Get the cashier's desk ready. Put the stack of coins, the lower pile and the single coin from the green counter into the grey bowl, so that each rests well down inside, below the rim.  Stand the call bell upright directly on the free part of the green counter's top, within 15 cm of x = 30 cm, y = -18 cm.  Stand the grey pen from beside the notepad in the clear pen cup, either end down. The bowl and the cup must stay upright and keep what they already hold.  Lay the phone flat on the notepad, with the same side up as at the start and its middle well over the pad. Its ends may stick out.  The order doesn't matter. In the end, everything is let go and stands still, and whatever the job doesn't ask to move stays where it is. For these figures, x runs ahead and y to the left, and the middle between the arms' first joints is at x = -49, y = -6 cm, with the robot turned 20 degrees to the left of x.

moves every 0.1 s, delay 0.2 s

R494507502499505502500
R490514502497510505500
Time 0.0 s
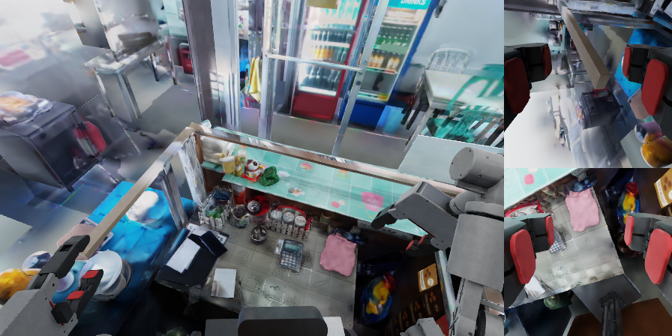C546 R618684354502595530574519435106e588614272 L383670329495536593501593464106e441664198

R482523504496516509500
R476530506495521511500
R471533509494525513500
R468534512494526514500
R467533514495527514500
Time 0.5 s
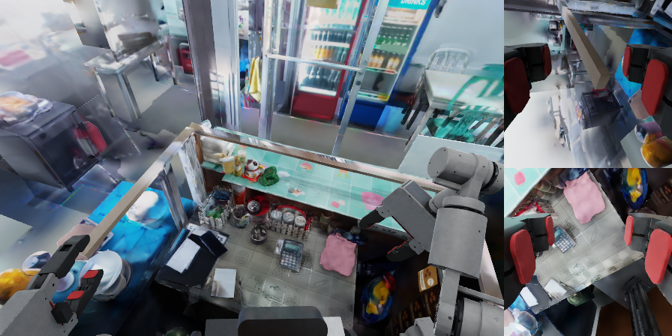C546 R606697357494597522546522414106e584616277 L383670329495536593501593464106e441664198

R466531515495528514500
R466528516496526514500e503499505
R467526516496526514500e507496500
R467524515495525515500
R467522517496525516500
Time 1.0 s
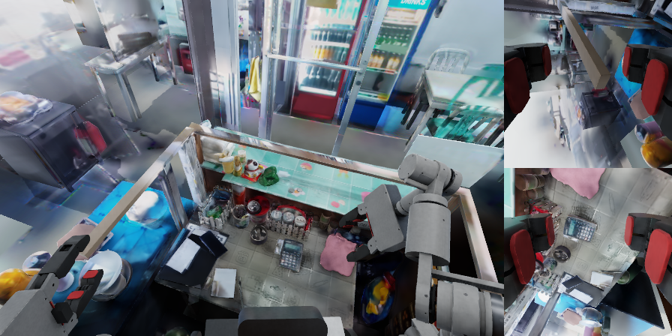C546 R589713365481596520498520402106e581618284 L383670329495536593501593464106e441664198

R466521517495526516500
R466520518494527517500
R468518517494525517500e513494503
R471517515493523517500e518492502
R471515514493523517500
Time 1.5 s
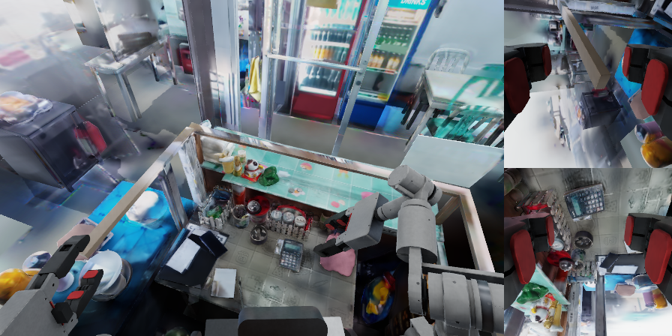C546 R570724375463590524448501414106e581620288 L383670329495536593501593464106e441664198

R472515515492524517500
R473515515491524518500e515497510
R474515515490524519500e520496511
R475514512489522519500
R479512512490521518500
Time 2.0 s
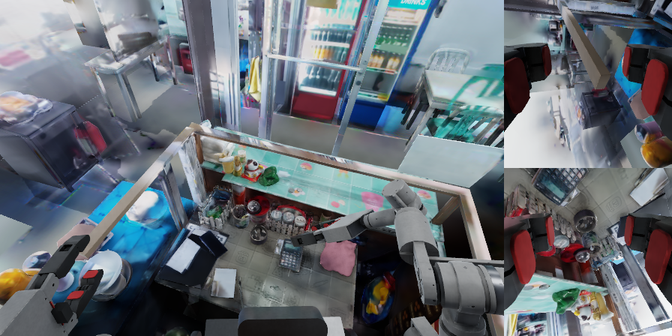C546 R554733383447579530421468447106e587618292 L383670329495536593501593464106e441664198

R480513511489522518500
R479514512487522519500
R480514512487522519500e522503521
R482514510487521519500e523504521
R484513509486520519500
